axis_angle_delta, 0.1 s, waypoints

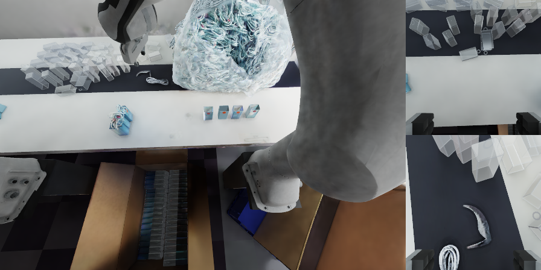R 546 72 106, 4 17 -98, 98 -22 0, 73. L 327 467 326, 0 -1 -100, -2 -100 1, 78. Camera -76 -224 523, 41 -1 -91, -4 -100 0

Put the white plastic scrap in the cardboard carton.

right position: 0.7 0.9 -2.7; rotation: -0.69 0.25 0.68 1.4; gripper: 7.6
